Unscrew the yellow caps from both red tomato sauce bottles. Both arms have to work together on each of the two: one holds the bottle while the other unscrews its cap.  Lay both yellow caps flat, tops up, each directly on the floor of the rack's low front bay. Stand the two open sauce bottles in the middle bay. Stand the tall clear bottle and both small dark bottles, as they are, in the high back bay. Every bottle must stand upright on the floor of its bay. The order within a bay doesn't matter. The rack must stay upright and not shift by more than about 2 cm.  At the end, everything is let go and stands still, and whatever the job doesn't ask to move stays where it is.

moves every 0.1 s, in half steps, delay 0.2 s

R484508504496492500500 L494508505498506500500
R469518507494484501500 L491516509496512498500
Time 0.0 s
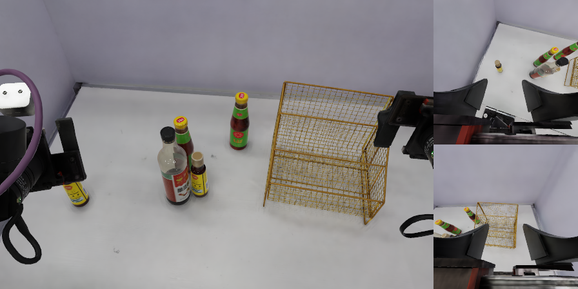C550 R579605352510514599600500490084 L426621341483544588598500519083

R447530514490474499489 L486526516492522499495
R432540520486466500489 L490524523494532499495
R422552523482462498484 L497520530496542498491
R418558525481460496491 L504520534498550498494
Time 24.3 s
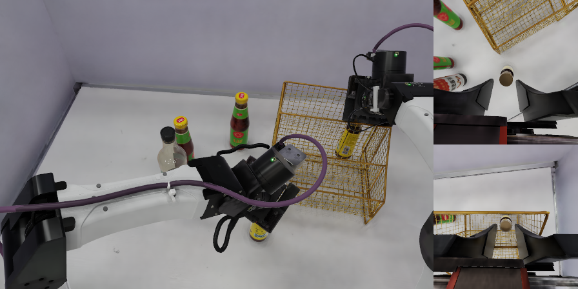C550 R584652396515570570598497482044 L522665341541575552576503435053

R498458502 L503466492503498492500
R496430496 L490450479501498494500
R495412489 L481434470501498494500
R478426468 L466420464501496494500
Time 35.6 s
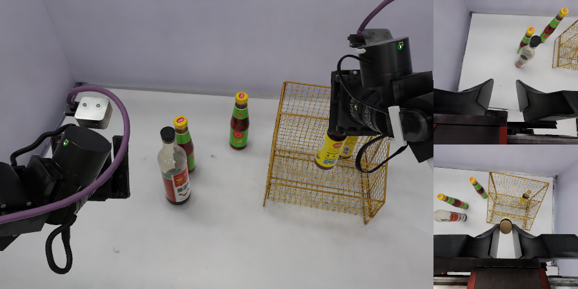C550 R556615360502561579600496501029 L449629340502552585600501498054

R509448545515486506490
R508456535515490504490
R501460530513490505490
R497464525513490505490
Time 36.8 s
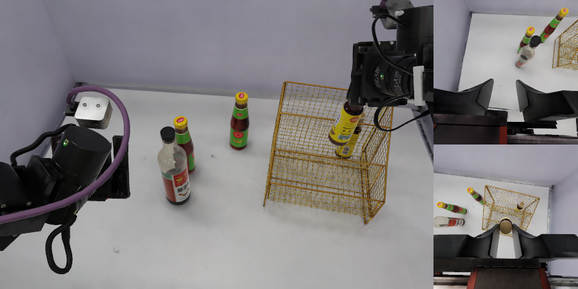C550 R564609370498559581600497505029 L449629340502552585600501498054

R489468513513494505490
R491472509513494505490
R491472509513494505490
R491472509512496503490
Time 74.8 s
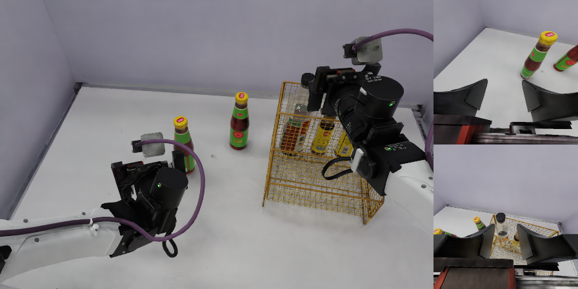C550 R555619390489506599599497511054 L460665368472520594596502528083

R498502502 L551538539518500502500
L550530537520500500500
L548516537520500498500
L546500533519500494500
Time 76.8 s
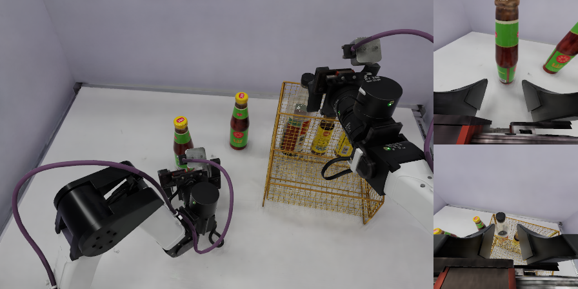C550 R555620391489506599599497511054 L477683382474503596596500526083

L504500500
hold
hold
hold
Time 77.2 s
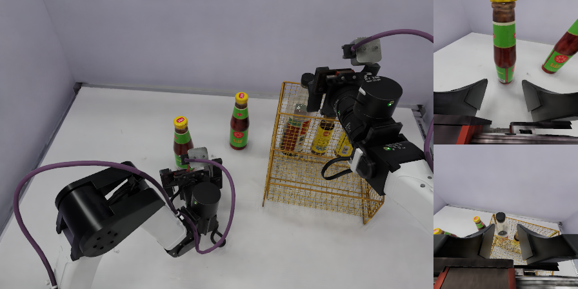C550 R555620391489506599599497511054 L478682382474503597597501526083

hold
L495506513
L490510523
L488514538
L487514544
L487510544
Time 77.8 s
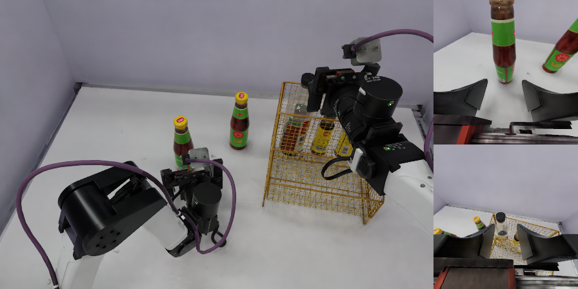C550 R555620391489506599599497511054 L478684382473503596596502526083

L492506539
L498504532502506498500
L499502528502506498500
L497502526502506498500
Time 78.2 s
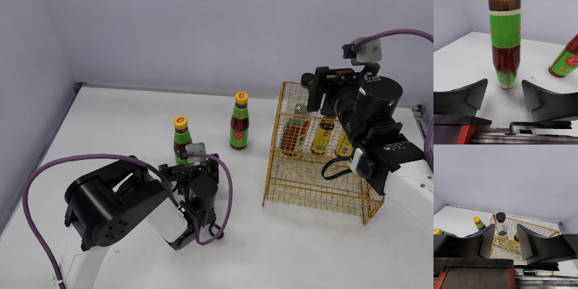C550 R555620391489506599599497511054 L476686388472503596596503528083

L495502527
L495502527
L496500523
L498500516
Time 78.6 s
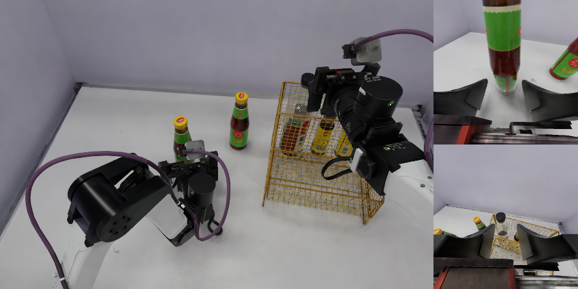C550 R555620391489506599599497511054 L475687390473503596596502527083

L499498512
L501496510
L499496510
L499498510
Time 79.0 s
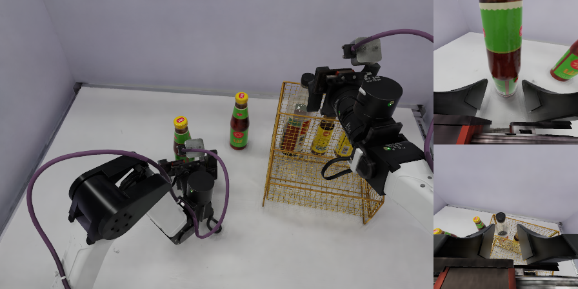C550 R555620391489506599599497511054 L475687392473503596596502527083

L499498508
L499498506
hold
hold
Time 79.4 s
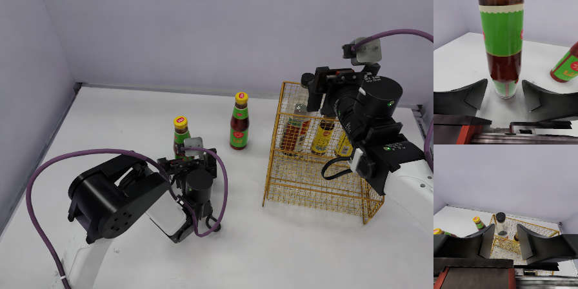C550 R555620391489506599599497511054 L475687393474503597597502526083

hold
L500500500500500500460
L500500500500498500460
L498500500500498500460
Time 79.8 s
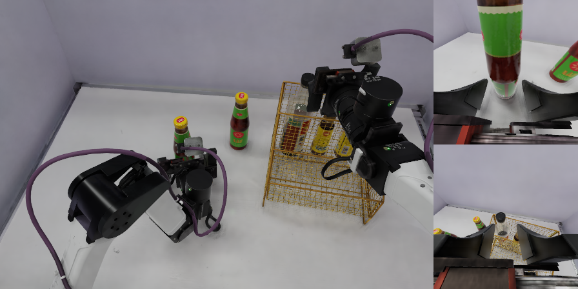C550 R555620391489506599599497511054 L475687393475503597597501525078

L500500500500498500460
L500500500500500500460
L500500500500500500460
L500490500
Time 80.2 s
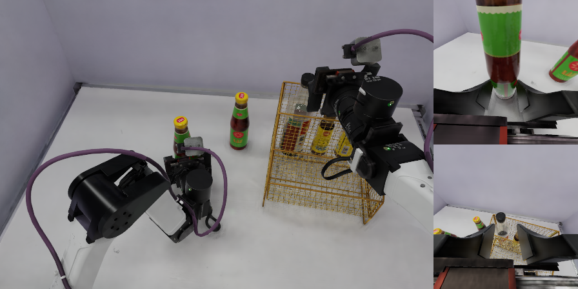C550 R555620391489506599599497511054 L475687393475503597597501525053

L500482498
L500470498
L500458498
L507446491500502500490
L514436484502504498490
L527426473506508495490
L538418464509512491490
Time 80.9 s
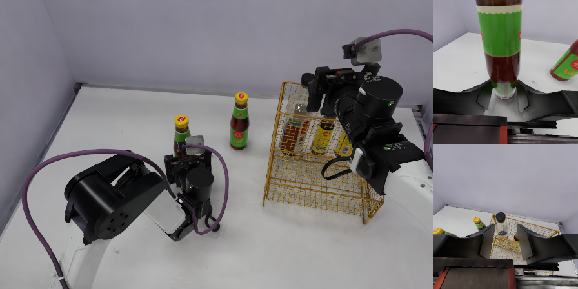C550 R555620391489506599599497511054 L475687393475506597597505525053

L555416450511518489490
L562418441513520487490
L561424437513522487490
L561432435511522487490
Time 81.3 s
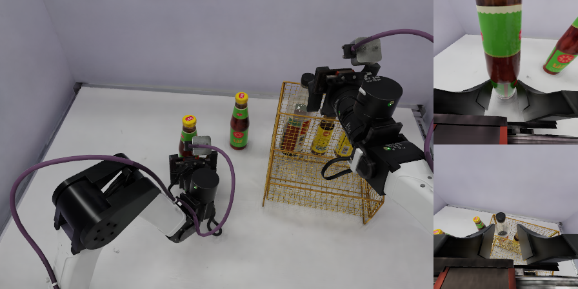C550 R555620391489506599599497511054 L480683388481508598598508518053

L559436433511520487490
L561440433510520485490
L561442433510520485490
L559446433510520483490
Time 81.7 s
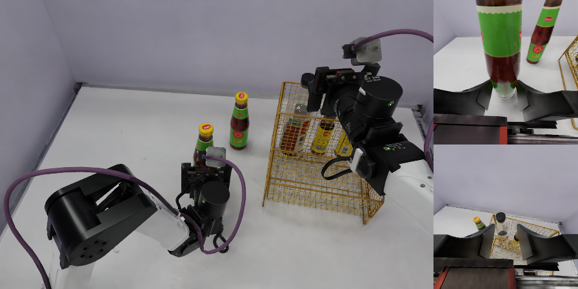C550 R555620391489506599599497511054 L490680378493508599599509506053

L555446434510518483490
L555446434510518481490
L555448434510518481490
L555450434510518479490
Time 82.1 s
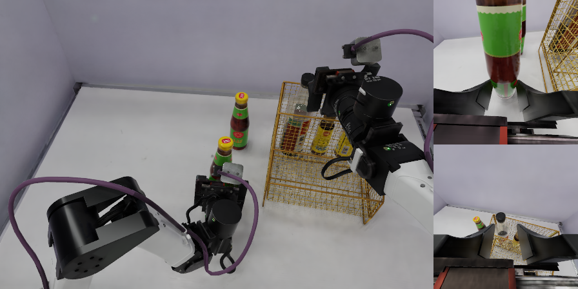C550 R555620391489506599599497511054 L501681368506509599599510493053

L555456436510518479490
L553462436508518479490
L556470438508516479490
L556478438508516479490
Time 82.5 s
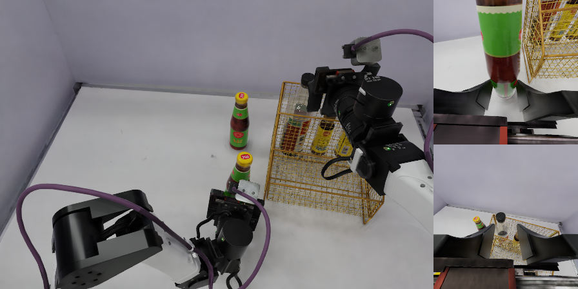C550 R555620391489506599599497511054 L510681358518509598598510481053

L540478457508510479490
L536482464506508479490
L533476472507506475490
L537476472507508473490
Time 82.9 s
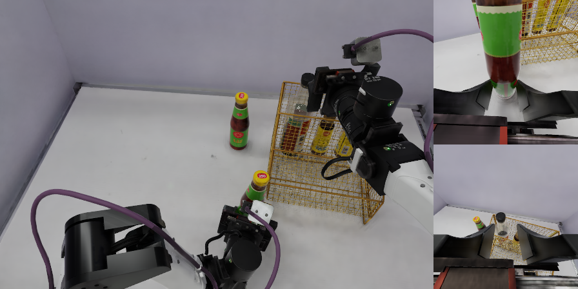C550 R555620391489506599599497511054 L517684349528510595595511471053

L534470476507506473490
L530470481505504475490
L527478485504504479490
L523484489504502479490
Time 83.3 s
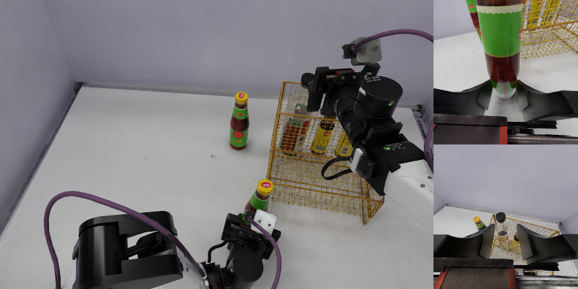C550 R555620391489506599599497511054 L520687346531508595594510468053

L521490488504502481490
L519494486502504484490
L516500484503504488490
L514504484501504492490
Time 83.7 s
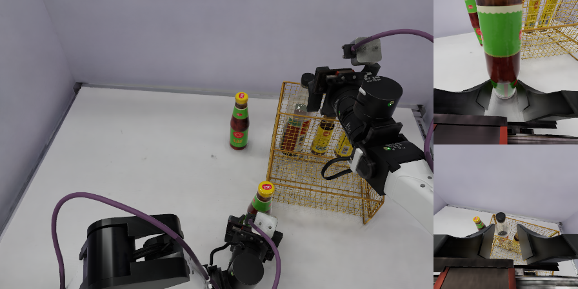C550 R555620391489506599599497511054 L522687346532505595595505468053

L514506484501504494490
L510506485
L508506485
L506506485
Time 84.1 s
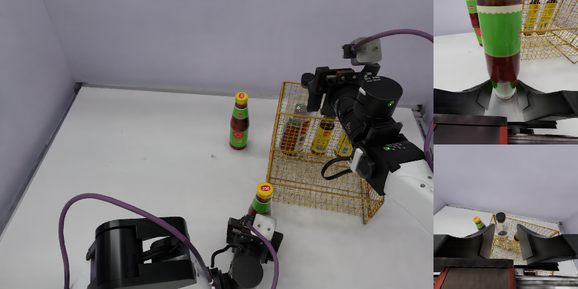C550 R555620391489506599599497511054 L523687346531503595595502469053

L507506487
L506506485
L507506487
L505506489
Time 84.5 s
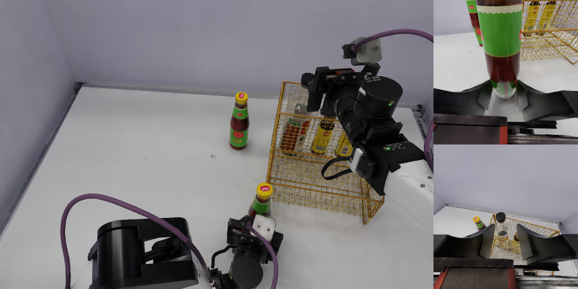C550 R555620391489506599599497511054 L523687345531502595595501469053

L501506494
L500506498
L498506500
L498506500
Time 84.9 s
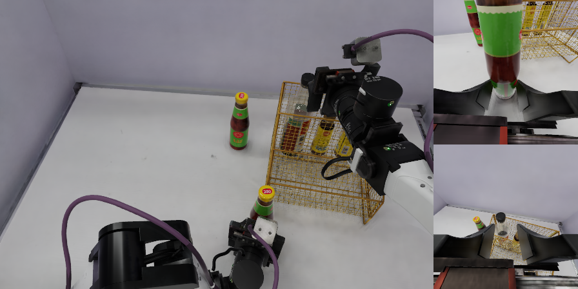C550 R555620391489506599599497511054 L524687344533502594595501467053

L498506500
L498506500
L498504500
L498506500
L498506500
L498504500
L498504498
L498506498
L498504500
L498504500
L498504500
L498504500
L498504500
R491506487494504499500 L498504500
R483512472486506498500 L498504498
R471522453476510499500 L498504498
R465524435470514497500 L498504500
R465522423466518500505 L498504500
R473524420464522498505 L498504498
R479534418460524498505 L498504498
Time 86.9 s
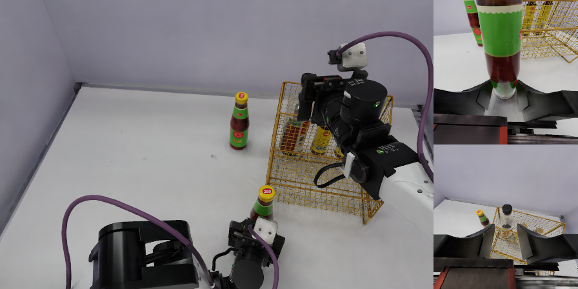C550 R549623385490516598599496510054 L524687344533502594594501467053

R483544417456526499500 L498504500
R483548415454526499500 L498504500
R484548413453526497500 L498504500
R484552413453528497500 L498504500
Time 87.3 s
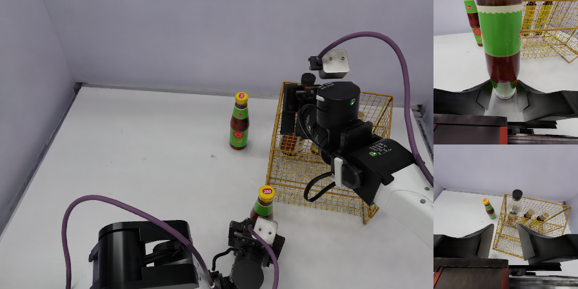C550 R541626374495532595600498506059 L524687344533502594594501467053

R482562413453528495500 L498504500
R484566413451528495500 L498504500
R486564411451528495500 L498504500
R488556411453528495500 L498504500
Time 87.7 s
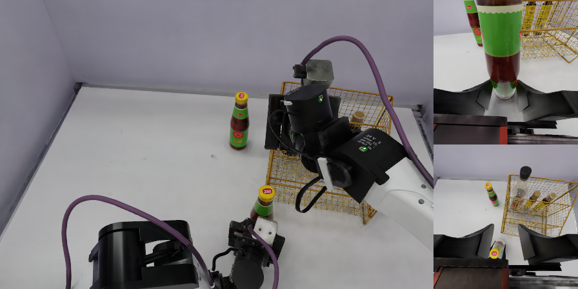C550 R534629363501549587600501499059 L524687344533502594594501467053

R490554409455526495500 L498504500
R494550410457526495500 L498504500
R499546418461524494500 L498504500
R502538429467522494500 L498504500
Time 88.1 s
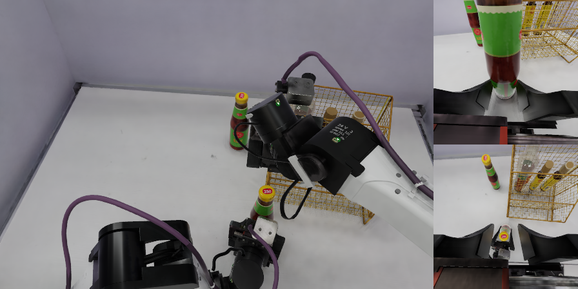C550 R526635352505566575600502491059 L524687344533502594594501467053

R510528447475516493500 L498504500
R509524453479512492500 L498504500
R508520459481510494500 L498504500
R504518459481508494500 L498504500
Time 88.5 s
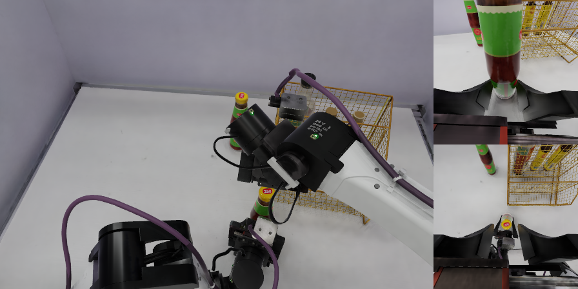C550 R524639344510576565599501483059 L524687344533502594594501467053

R502518462483506494500 L498504500
R504518463483506494500 L498504500
R504516465485506494500 L498504500
R504516467485506494500 L498504500
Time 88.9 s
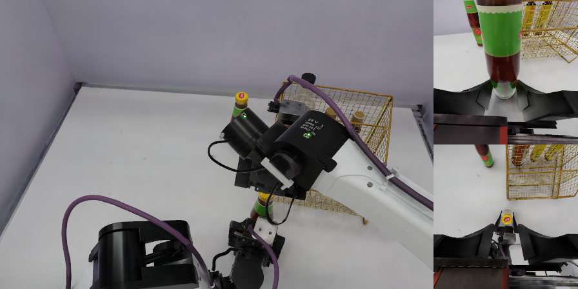C550 R523640341511579560598501480059 L524687344533502594594501467053

R505514469487504493500 L498504500
R507512473489504491500 L498504500
R512510479491502491500 L498504500
R512508483493502491500 L498504500
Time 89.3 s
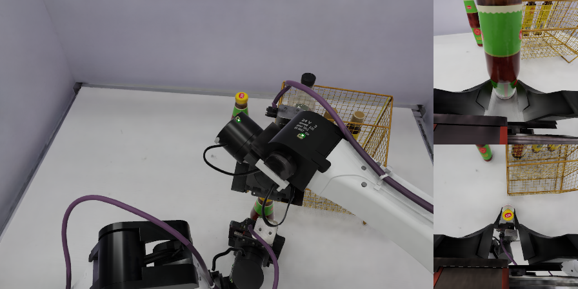C550 R521641338511582556598502478059 L524687344533502594594501467053

R514508484493502491500 L498504500
R514508484493502491500 L498504500
R514508484493502491500 L498504500
R513506487495500490500 L498504500
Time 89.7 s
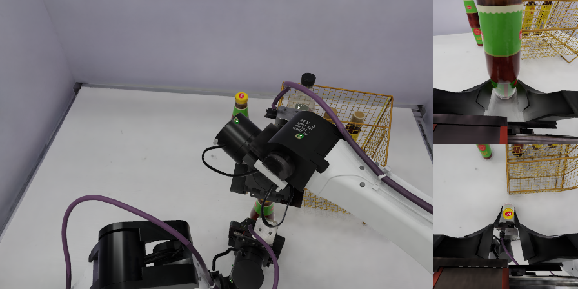C550 R521642337511583555597502478059 L524687344533502594594501467053

R509504491497500492500 L498504500
R506500497 L498504500
R504498502 L498504500
R502498504 L498504500
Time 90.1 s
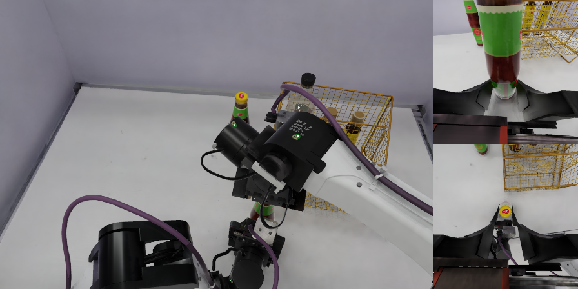C550 R522643335514584553597498478059 L524687344533502594594501467053

R502498504 L498504500
R502498504 L498504500
R502498504 L498504500
R502498504 L498504500
L498504500
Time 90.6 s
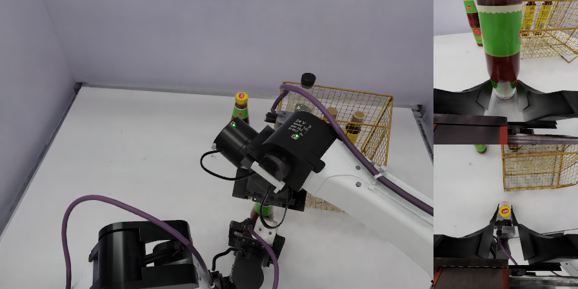C550 R522643335515584552597497478059 L524687344533502594594501467053

L498504500
R502510516 L498504500
R503520528 L498504500
R503522530 L498504500
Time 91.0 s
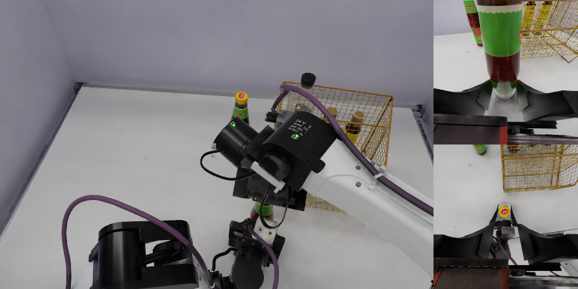C550 R523642336515583553597497477059 L524687344533502594594501467053

R505532530 L498504500
R507536525 L498504500
R504538522 L498504500
R504534520 L498504500
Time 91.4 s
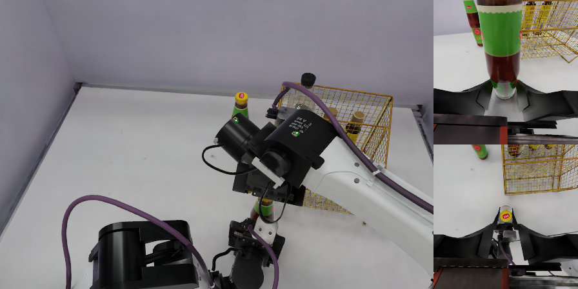C550 R523644339515583554597498476059 L524687344533502594594501467053

R502532518 L498504500
R502532516 L498504500
R502532514 L498504500
R503532512494496501500 L498504500
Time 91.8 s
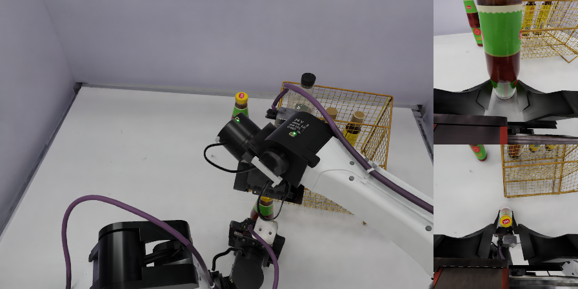C550 R523646342515582555597498476059 L524687344533502594594501467053

R503528508494496501500 L498504500
R500524504494496501500 L498504500
R498520500494496501500 L498504500
R498520498494496501500 L498504500
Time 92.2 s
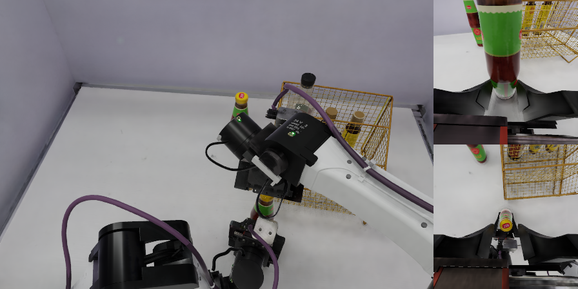C550 R524648344516582555597498476059 L524687344533502594594501467053

R500520498494496501500 L498504500
R500520498494496501500 L498504500
R500518498494496501500 L498504500
R498508498 L498504500
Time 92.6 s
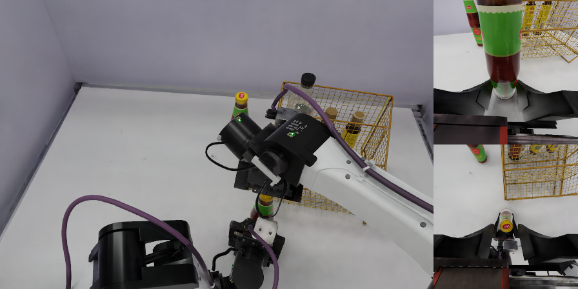C550 R524649344515582555597497476059 L524687344533502594594501467053

R498502498 L498504500
L498504500
L498504500
L498504500
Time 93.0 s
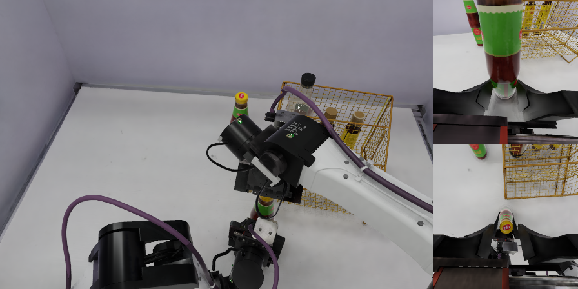C550 R524650344514583554598497478059 L524687344533502594594501467053

L498504500
R502500500500502500460 L498504500
R502500500500502500460 L498504500
R502500500500502500460 L498504500
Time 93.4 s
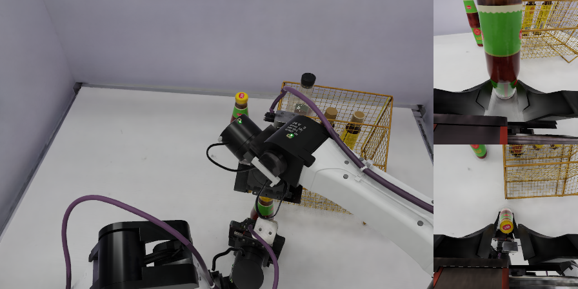C550 R524650343514583553598498478053 L524687344533502594594501467053

R500500500500500500467 L498504500
R500500500500500500467 L498504498
R500500500500500500467 L498504500
R498500500500486500490 L498504500
